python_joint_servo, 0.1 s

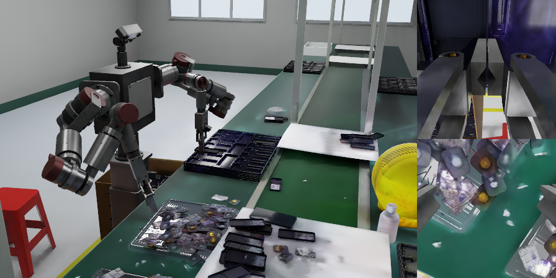R joints 137 -26 -87 -123 84 131 13, 318 -476 93, 32 -2 -95, 60 -77 22, 83. L joints 26 73 -27 -129 -78 116 -118, 216 264 30, 0 0 -100, 0 -100 0, 1. Camera 937 -1617 820, -32 88 -34, 94 34 0
right.servo_j([2.384, -0.454, -1.525, -2.148, 1.469, 2.280, 0.229])
right.gripper.move(0.083)
left.servo_j([0.458, 1.271, -0.477, -2.253, -1.367, 2.028, -2.067])
left.gripper.move(0.001)

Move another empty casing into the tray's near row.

left.servo_j([0.471, 1.267, -0.467, -2.257, -1.350, 2.021, -2.063])
left.gripper.move(0.000)
